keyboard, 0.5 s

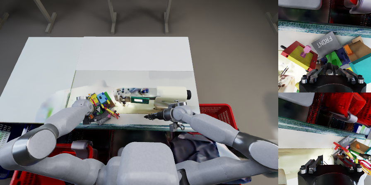R 29 963 286, -61 77 18, -78 -55 -29, 21. L -320 1023 348, -2 97 26, -100 0 -7, 16. Camera 1171, -2 90 44, 100 2 0

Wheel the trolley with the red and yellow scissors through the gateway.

L> a29 w43 x16
